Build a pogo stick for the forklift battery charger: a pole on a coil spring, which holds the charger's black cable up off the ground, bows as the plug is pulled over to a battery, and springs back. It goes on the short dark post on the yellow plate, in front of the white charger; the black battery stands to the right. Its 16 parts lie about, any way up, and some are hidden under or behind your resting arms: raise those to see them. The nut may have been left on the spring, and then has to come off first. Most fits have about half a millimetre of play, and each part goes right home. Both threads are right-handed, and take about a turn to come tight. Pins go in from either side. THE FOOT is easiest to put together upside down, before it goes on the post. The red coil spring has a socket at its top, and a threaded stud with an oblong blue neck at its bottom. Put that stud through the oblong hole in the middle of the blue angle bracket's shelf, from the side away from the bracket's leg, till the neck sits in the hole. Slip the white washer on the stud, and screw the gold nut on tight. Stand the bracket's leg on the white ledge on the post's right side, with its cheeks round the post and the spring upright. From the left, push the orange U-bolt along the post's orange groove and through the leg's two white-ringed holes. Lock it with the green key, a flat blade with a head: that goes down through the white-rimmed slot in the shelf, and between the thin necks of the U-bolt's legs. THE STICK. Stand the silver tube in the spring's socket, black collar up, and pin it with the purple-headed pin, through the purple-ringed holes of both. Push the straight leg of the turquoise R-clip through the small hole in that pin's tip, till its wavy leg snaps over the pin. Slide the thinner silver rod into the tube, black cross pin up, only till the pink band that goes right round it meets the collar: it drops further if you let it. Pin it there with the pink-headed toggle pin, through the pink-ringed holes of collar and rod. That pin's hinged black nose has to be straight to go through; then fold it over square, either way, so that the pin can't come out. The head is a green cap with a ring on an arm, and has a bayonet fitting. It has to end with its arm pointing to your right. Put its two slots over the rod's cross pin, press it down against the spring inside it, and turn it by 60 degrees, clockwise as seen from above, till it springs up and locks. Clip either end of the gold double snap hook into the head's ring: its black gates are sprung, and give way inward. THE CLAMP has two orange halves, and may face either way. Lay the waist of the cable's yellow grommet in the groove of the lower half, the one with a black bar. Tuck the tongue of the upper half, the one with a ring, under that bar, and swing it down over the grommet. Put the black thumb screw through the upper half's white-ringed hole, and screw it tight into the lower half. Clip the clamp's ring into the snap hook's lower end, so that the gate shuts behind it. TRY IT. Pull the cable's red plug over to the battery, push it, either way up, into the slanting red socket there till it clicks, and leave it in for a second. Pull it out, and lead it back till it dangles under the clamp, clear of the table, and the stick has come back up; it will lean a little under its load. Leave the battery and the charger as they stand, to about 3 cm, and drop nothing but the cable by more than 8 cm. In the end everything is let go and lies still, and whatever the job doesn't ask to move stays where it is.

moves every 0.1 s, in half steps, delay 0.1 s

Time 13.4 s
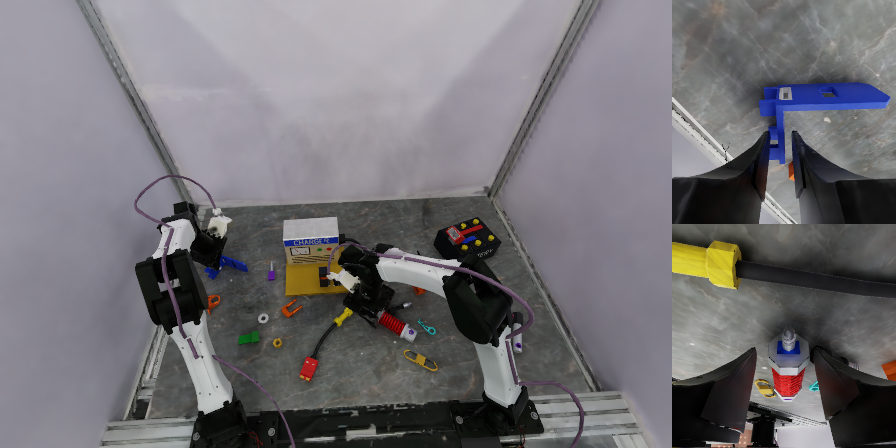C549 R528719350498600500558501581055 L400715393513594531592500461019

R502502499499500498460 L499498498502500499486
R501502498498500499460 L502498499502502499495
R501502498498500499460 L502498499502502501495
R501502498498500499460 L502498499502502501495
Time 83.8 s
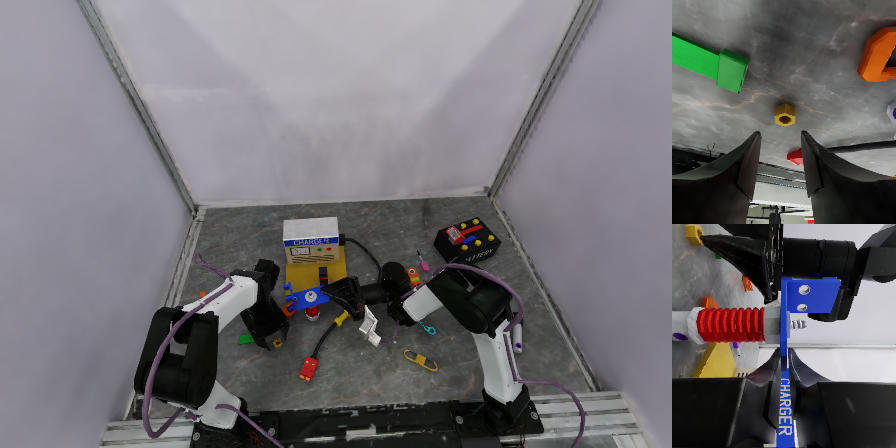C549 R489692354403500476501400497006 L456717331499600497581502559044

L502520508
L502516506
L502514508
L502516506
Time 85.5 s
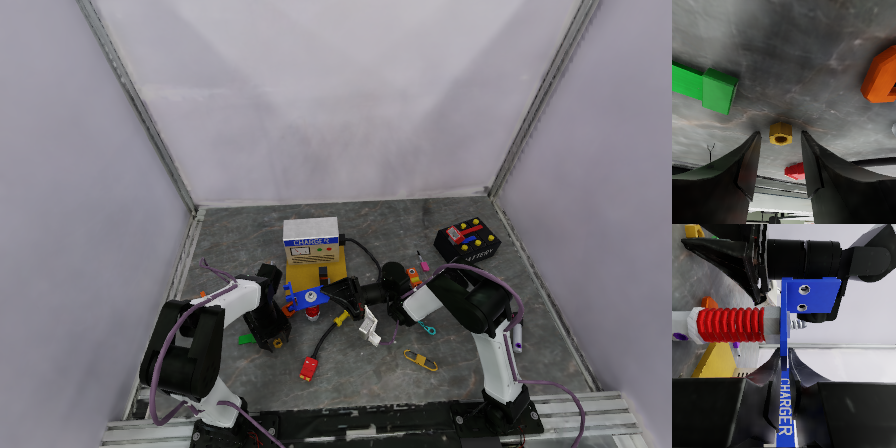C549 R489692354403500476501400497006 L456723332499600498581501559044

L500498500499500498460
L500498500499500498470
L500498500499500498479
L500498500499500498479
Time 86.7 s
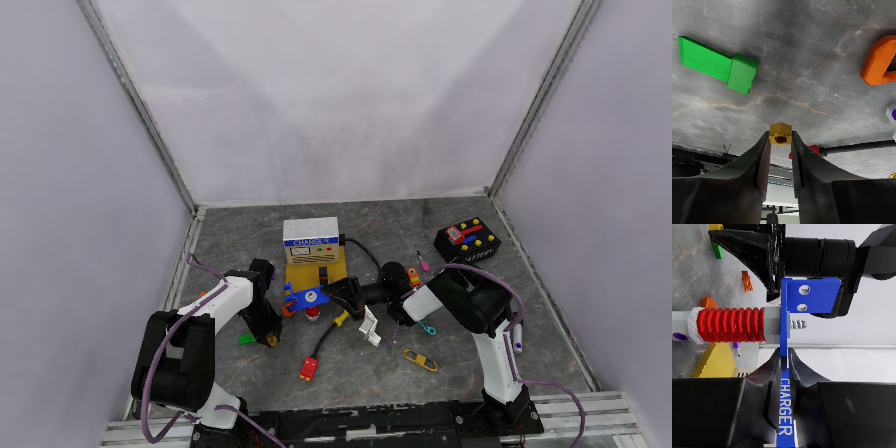C549 R489692354403500476501400497006 L452714332500600499580500561022

L474350460499520502490
L516352460497530503490
L541356463497532503490
L569368472497534503490
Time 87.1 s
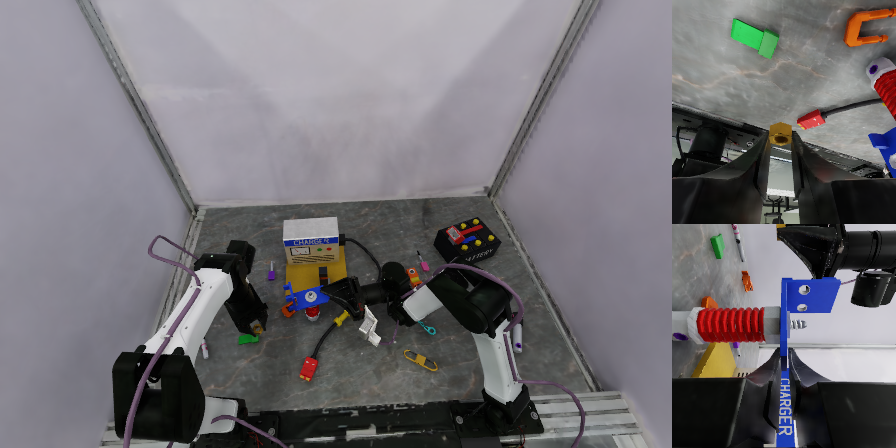C549 R489692354403500476501400497006 L450692330501600503583497555022

L581378479499530502490
L594394494506524500490
L602412506512520499490
L593436521512516499490
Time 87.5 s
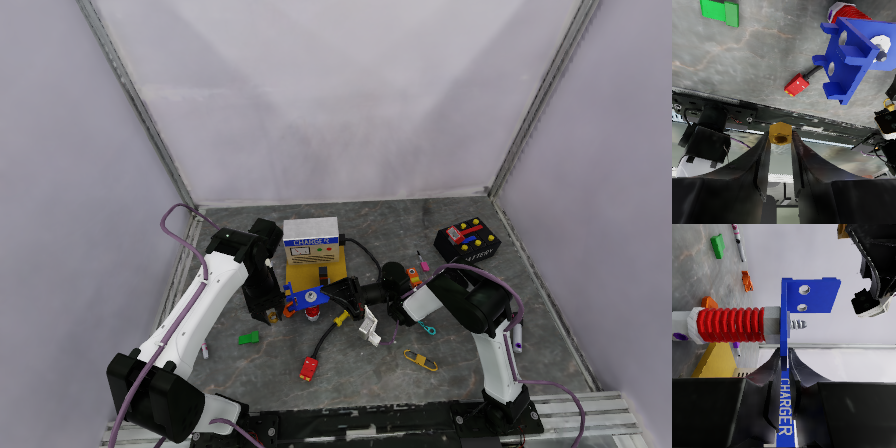C549 R489692354403500476501400497006 L464673329503600507593494537022

L583454536513512501490
L573468550511510501490
L547480539509506502490
L533496549506510505490
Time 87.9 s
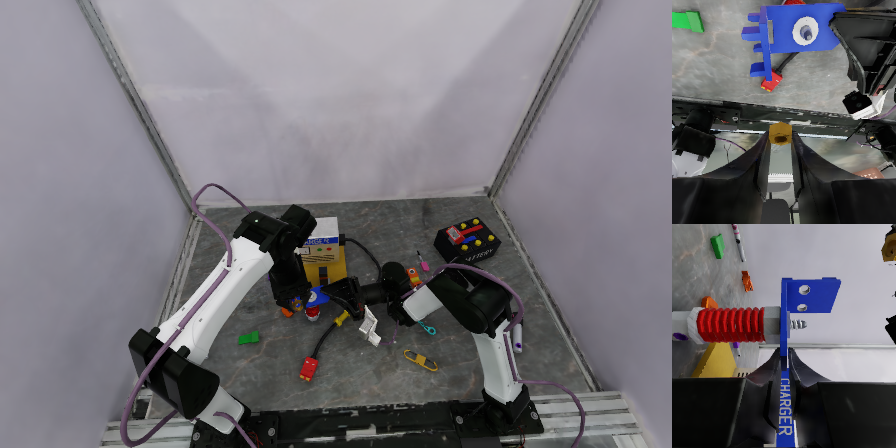C549 R489692354403500476501400497006 L477667333505599511596492528022

L522510562502512508490
L524518583503516510490
L511532580501518510490
L496534564500518508490
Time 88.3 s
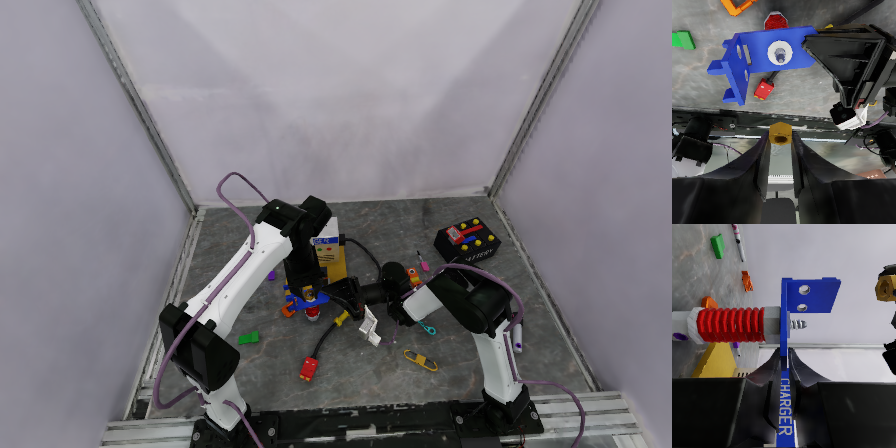C549 R489692354403500476501400497006 L483670342503600508597495522022

L484526553504514505490
L487516548507512502490
L495516539509510502490
L499516532508508500490
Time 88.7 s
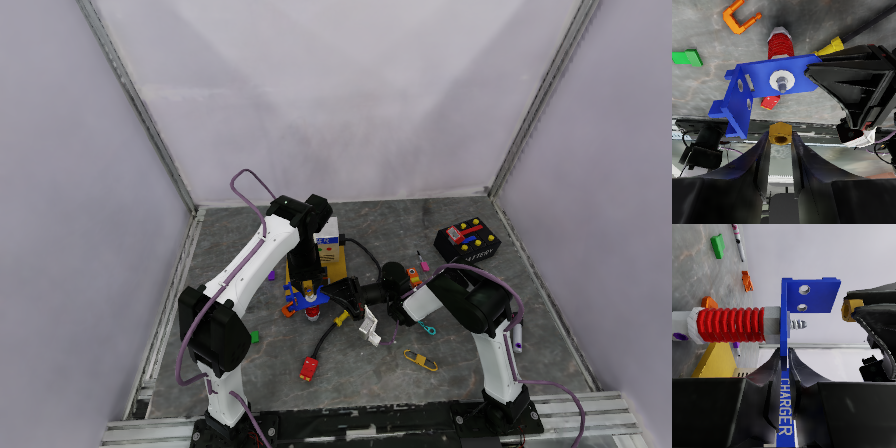C549 R489692354403500476501400497006 L481676347501600504599499517022

L501518525508506500490
L497516520506504500490
L496518516505502503490
L496516516507502502490
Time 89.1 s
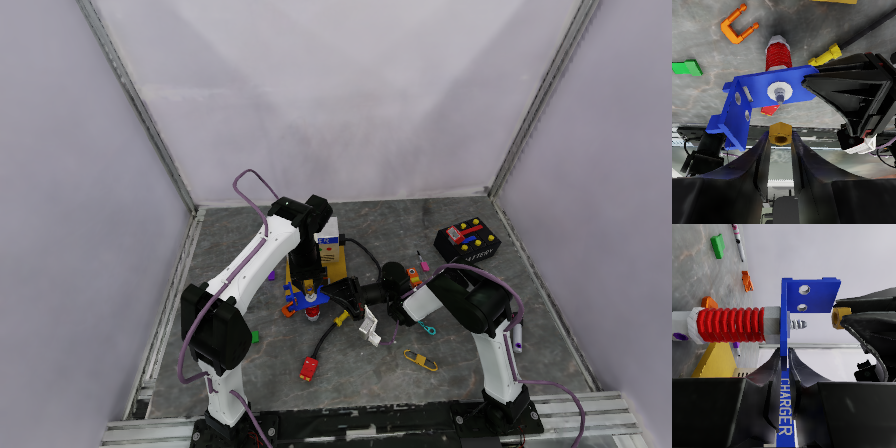C549 R489692354403500476501400497006 L482678349501600506599498515022

L496520514506502500490
L495522512
L496512514506502500490
L498500515508502500490
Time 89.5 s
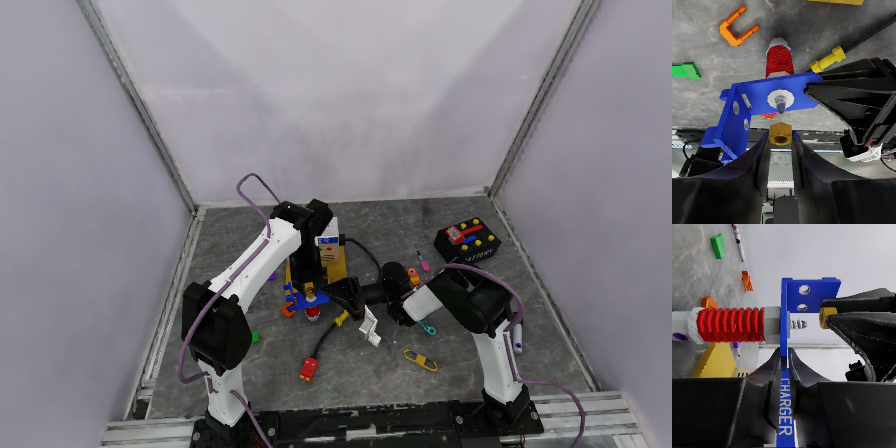C549 R489692354403500476501400497006 L482682349501600504599499515022

L498494513508502500490
L497494511508502500490
L497494511508502500490
L497494511506502500490
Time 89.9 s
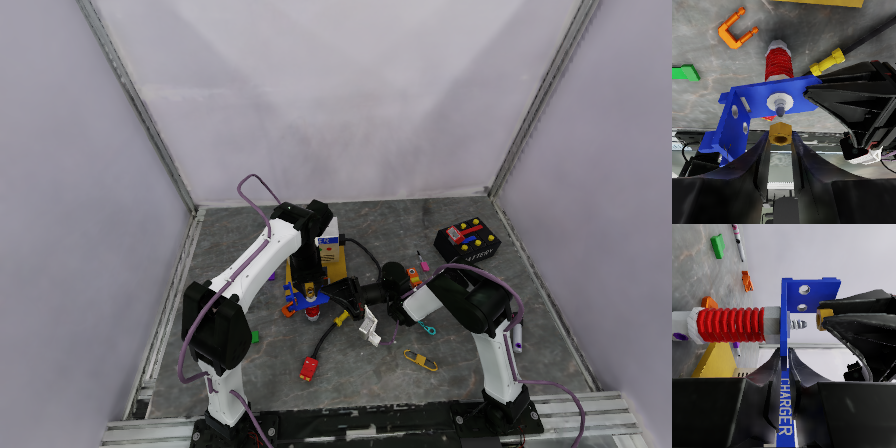C549 R489692354403500476501400497006 L482682350501600505599498515022

L496494507506500500490
L495494506
L497494505
L498494501
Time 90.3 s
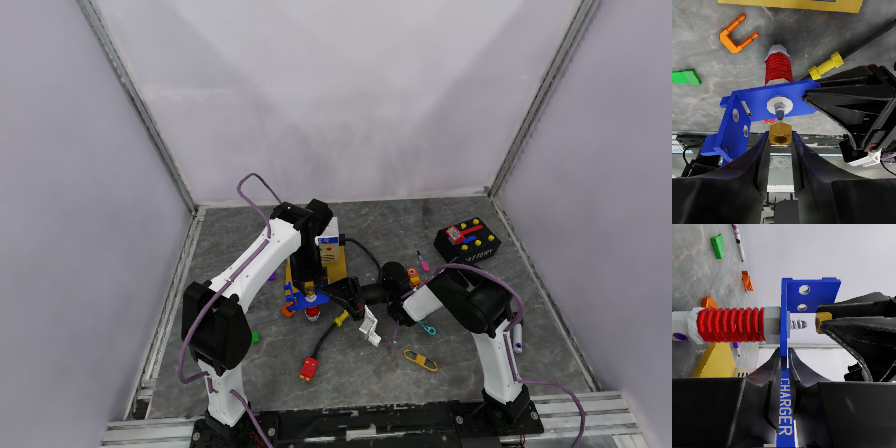C549 R489692354403500476501400497006 L482683351501600507599498514022

L498494499
L499494498
hold
hold
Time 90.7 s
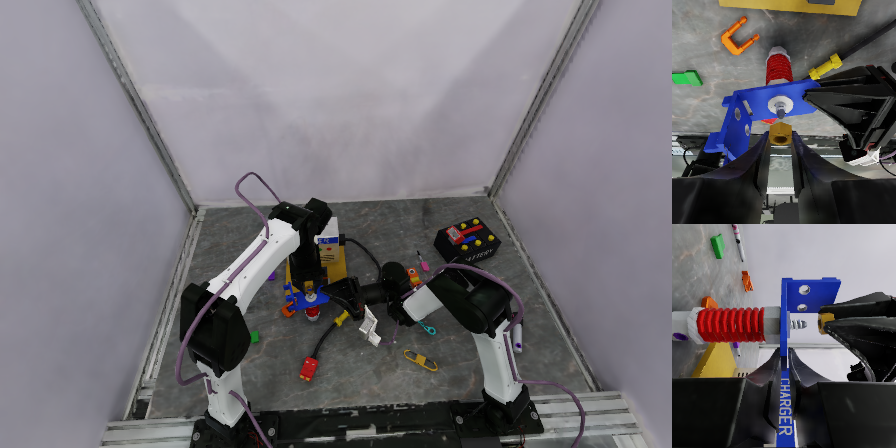C549 R489692354403500476501400497006 L481682351501600509599498514022

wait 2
L500508500
L501512502
L501516504496498501490
L502518506496496499490
L502516508
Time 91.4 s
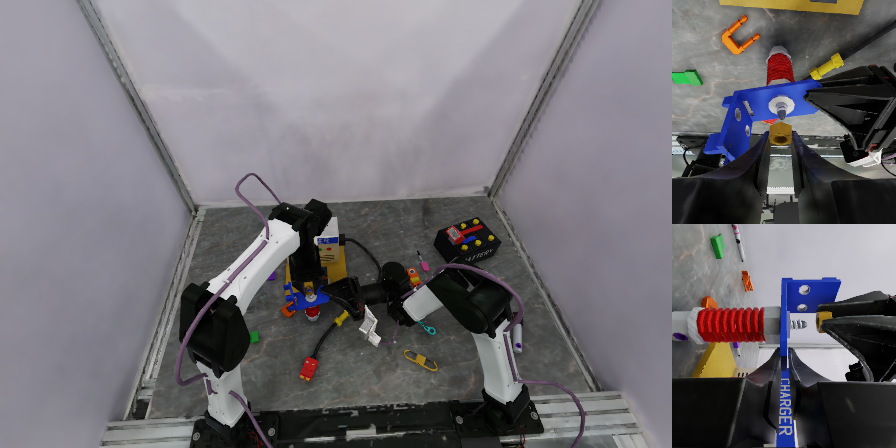C549 R489692354403500476501400497006 L481682351501600508599498515022

L504516505
L505514503
L507514502
L507514502
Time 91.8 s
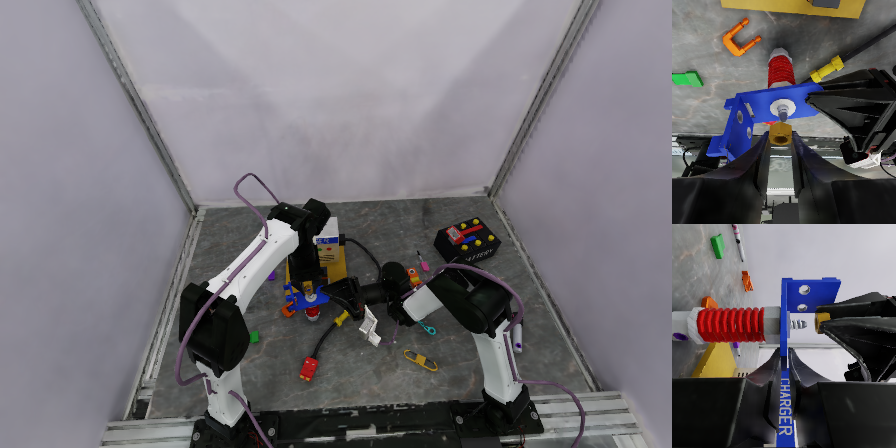C549 R489692354403500476501400497006 L481682351501600508599498515022

L507514502
L506514500
L506512500
L504510501
L504504499
hold
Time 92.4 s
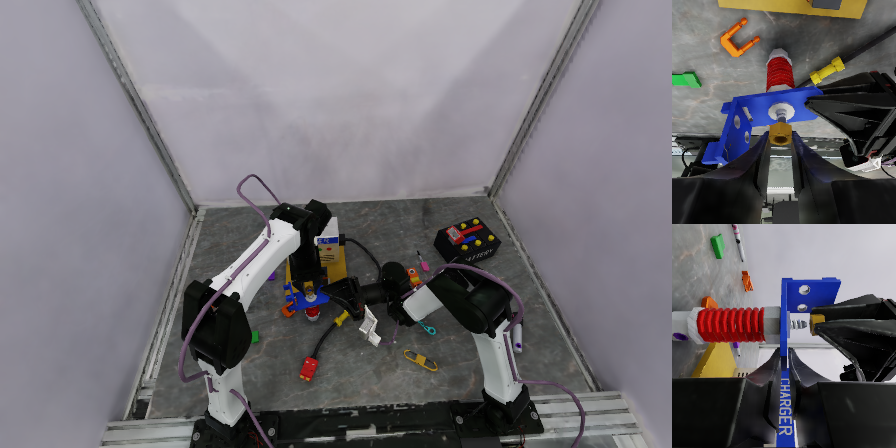C549 R489692354403500476501400497006 L481684352501600507599498515022

hold
hold
hold
L499500498
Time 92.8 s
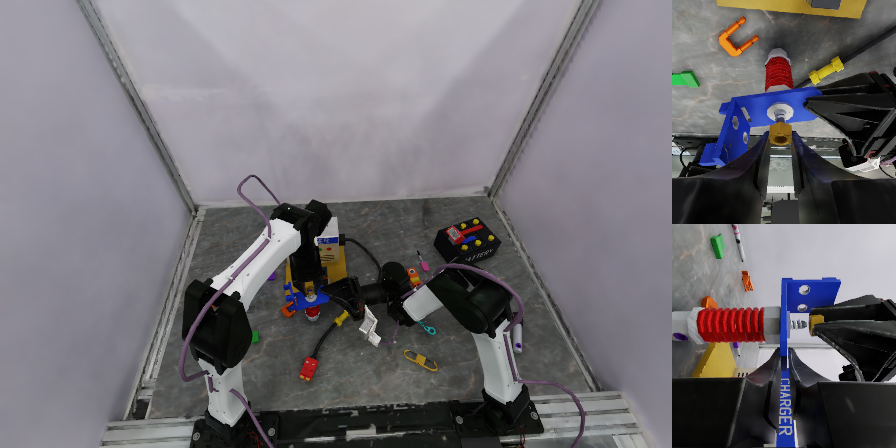C549 R489692354403500476501400497006 L481684352501600506599498516022

L499502498
L499506498499502502490
L499506498
L500508500
L498510501497502503490
L499514502
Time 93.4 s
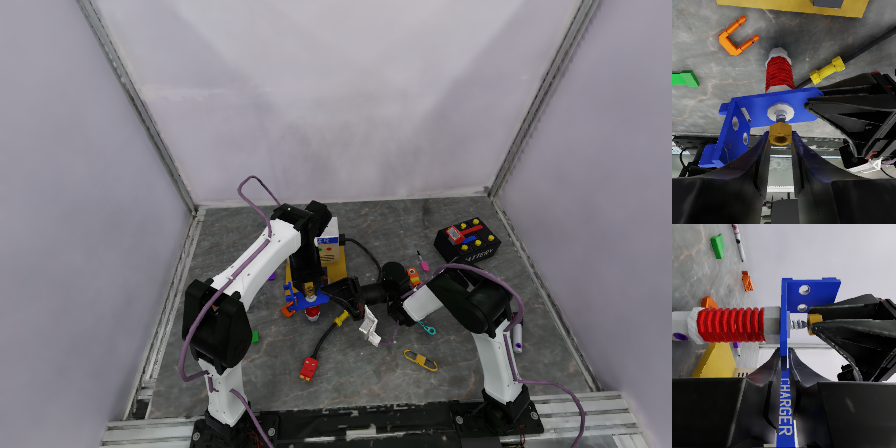C549 R489692354403500476501400497006 L481685351501600506599498516022

L499512502
L499512502497502503490
L501510502
L498512501
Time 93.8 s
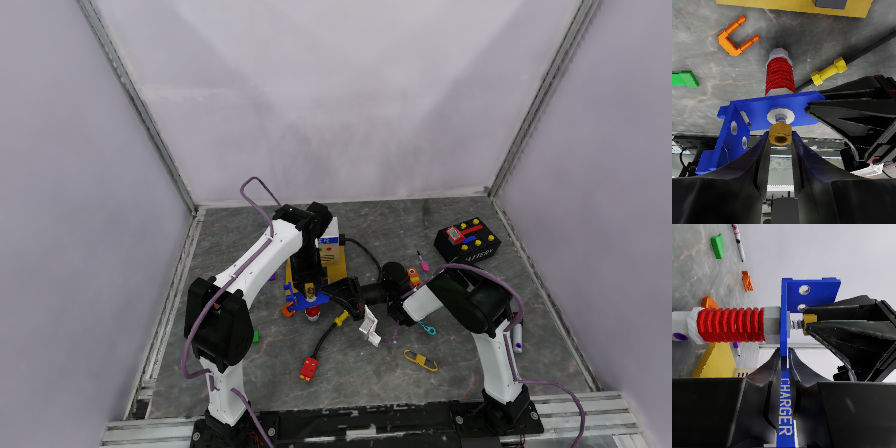C549 R489692354403500476501400497006 L481686351500600504599499516022

L500512500497502503490
L498512501
L499512502
L499512502
